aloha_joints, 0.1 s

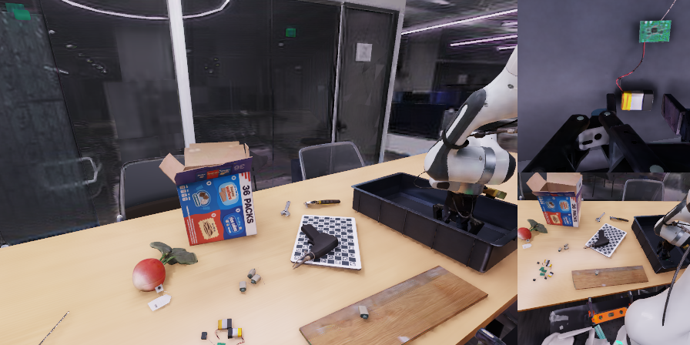R joints -34 32 -9 -120 12 151 -132, 417 -396 26, 0 0 -100, -98 19 0, 50. Camera 106 480 506, 83 -46 -32, -49 -87 -2
[-0.590, 0.553, -0.158, -2.096, 0.210, 2.627, -2.306, 0.56]

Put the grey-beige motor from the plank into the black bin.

[-0.571, 0.458, -0.183, -2.115, 0.180, 2.552, -2.284, 0.56]
